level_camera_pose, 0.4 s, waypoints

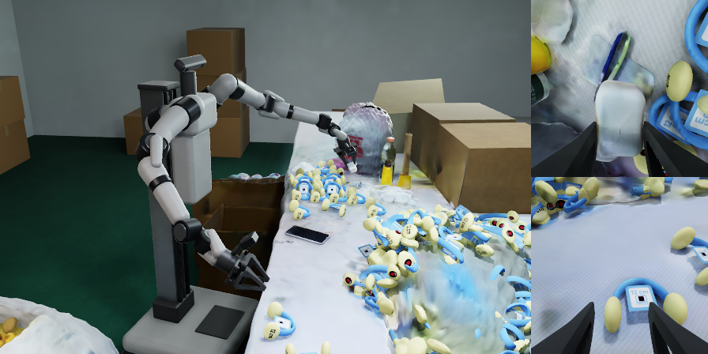R -5 704 1109, 86 47 -19, -20 -3 -98, 43. L 399 718 2144, 33 94 0, -94 33 -12, 36. Camera 820, 0 34 94, 100 0 0
R499676527586547481480497402043 L600679786533594500406533488036

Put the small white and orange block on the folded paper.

R499676527586547481480497402044 L599680788532595501406532487030
